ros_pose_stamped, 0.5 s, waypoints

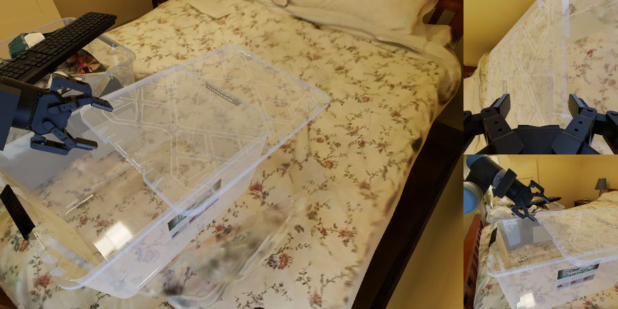R 523 38 335, 65 -40 -64, -69 4 -72, 75. Camera 408 -396 718, 47 40 -79, 65 -76 0
pose: {position: {x: 0.5227, y: 0.0378, z: 0.3350}, orientation: {x: -0.570, y: 0.705, z: -0.397, w: 0.144}}
gripper: {position: 0.0750}

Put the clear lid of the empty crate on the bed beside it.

pose: {position: {x: 0.5470, y: 0.0237, z: 0.2944}, orientation: {x: -0.585, y: 0.706, z: -0.380, w: 0.123}}
gripper: {position: 0.0746}
